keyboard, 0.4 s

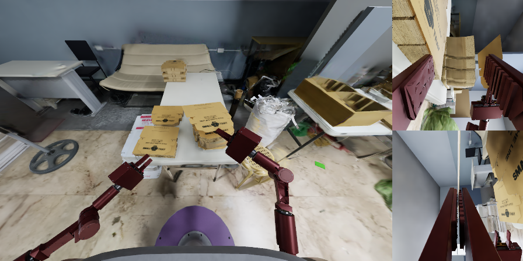R 112 406 326, -75 -5 66, -11 99 -5, 1. L -257 559 257, 59 0 80, 0 -100 -1, 44. Camera 637, 1 77 63, 100 -1 0

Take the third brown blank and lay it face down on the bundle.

R> a41 r32 s27 k10 q18 j15 x1 L> x1
